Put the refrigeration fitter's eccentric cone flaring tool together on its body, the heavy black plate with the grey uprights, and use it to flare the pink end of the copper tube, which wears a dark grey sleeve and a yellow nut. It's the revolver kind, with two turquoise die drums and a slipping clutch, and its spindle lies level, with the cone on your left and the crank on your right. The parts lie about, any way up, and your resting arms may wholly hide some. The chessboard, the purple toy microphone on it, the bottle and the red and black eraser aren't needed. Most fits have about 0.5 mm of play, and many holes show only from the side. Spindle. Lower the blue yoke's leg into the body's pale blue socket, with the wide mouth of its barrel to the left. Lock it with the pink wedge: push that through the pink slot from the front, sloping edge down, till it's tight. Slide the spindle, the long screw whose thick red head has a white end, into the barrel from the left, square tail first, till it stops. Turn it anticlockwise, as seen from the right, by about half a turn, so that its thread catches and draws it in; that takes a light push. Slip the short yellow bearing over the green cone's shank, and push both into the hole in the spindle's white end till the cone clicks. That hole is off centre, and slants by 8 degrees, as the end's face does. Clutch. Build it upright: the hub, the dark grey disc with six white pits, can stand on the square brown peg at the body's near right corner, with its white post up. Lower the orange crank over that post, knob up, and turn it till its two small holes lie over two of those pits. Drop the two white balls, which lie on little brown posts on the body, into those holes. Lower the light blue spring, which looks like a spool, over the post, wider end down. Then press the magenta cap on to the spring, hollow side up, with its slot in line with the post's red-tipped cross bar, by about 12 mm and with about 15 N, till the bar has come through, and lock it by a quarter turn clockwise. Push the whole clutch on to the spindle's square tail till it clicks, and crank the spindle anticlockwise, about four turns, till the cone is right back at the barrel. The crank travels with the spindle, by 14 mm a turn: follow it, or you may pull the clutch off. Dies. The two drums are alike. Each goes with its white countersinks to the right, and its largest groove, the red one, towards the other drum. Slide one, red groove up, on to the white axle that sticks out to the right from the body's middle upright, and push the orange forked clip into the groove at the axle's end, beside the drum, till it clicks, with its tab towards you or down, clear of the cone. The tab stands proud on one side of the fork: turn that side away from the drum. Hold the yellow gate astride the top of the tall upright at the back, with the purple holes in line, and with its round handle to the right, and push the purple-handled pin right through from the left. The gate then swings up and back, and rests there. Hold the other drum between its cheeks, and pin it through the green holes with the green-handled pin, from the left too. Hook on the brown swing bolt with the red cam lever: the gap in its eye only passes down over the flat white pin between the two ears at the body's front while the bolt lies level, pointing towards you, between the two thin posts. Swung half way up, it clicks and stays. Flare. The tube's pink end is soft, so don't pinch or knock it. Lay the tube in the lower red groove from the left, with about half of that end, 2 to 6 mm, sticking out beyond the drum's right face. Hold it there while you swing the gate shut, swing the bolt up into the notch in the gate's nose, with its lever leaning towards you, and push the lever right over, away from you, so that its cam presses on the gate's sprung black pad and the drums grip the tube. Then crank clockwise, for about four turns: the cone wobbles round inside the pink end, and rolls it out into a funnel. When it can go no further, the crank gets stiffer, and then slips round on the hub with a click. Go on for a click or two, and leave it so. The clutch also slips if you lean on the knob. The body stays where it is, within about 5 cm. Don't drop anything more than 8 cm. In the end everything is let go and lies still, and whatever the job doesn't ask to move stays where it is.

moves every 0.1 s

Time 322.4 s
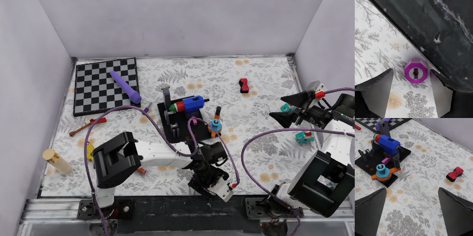C559 R581682369422508563563501578080 L522736311537587467431502428059

L495508497499498501500
L495507497498498501500
L494507497498498502500
L494506497498498502500
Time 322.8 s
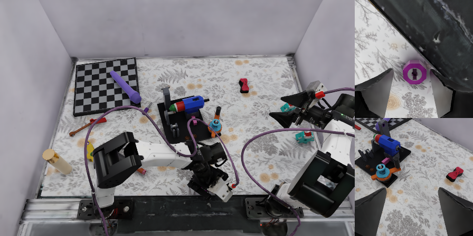C559 R581682369422508563563501578080 L521737311537587467432501427059

L497504498
L498503499
L500501499
hold
